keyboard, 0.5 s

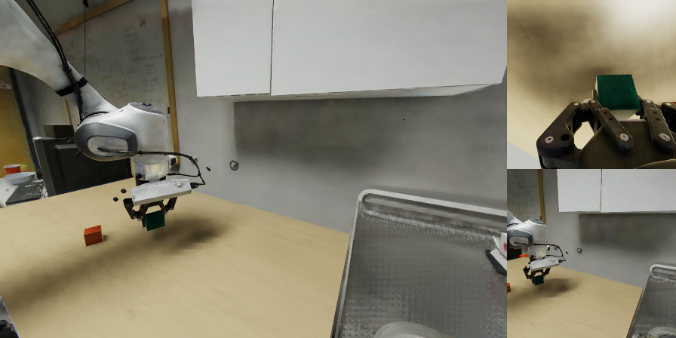R -306 307 545, -17 96 21, -79 -1 -61, 50. Camera 365, 0 24 97, 100 -2 0

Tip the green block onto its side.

> a14 w28 k16 q1 l13 x41
